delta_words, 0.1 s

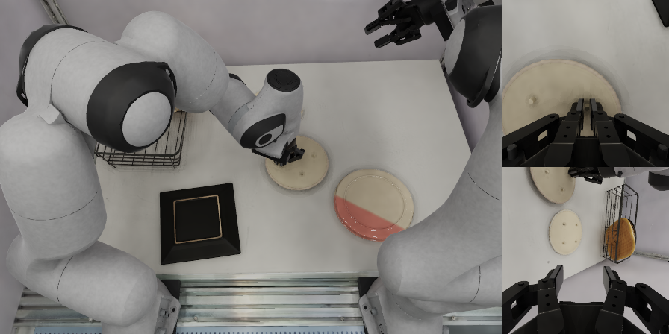R 286 688 749, -79 61 -1, -61 -79 0, 48. L 45 921 532, 1 100 1, -91 0 42, 8. Camera 973, -3 87 48, 100 4 0

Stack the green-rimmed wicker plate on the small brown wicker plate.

R right 0 open 1 L left 21 up 60 away 54 tipnear 1 ccw 3 close 8
